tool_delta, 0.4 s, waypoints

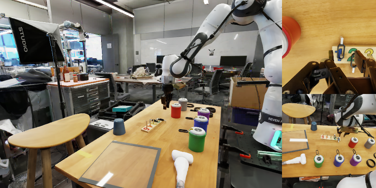R 170 314 935, -3 100 1, -56 -1 -83, 37. Camera 426, 0 23 97, 100 1 0

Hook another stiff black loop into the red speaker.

R476509523501503502501
